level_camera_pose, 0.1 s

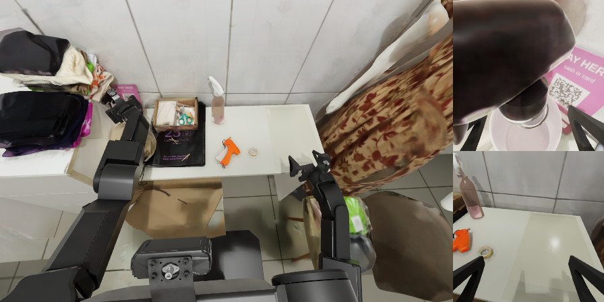R 311 648 311, -23 25 94, 97 0 24, 99. L -477 691 578, -65 41 64, 70 0 71, 92. Camera 816, 2 89 45, 100 -2 0
R578662328477525594597500524099 L381673395435541564570500571092

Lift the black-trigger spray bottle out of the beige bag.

L381674394435542563569501572092
